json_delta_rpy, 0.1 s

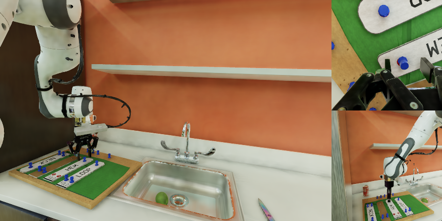R 532 222 159, 2 0 -100, -89 45 -1, 46. Camera -78 -368 532, 95 28 -16, 29 -96 5

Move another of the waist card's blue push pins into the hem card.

{"arm": {"position": {"x": -2.1, "y": 1.6, "z": 8.5}}}
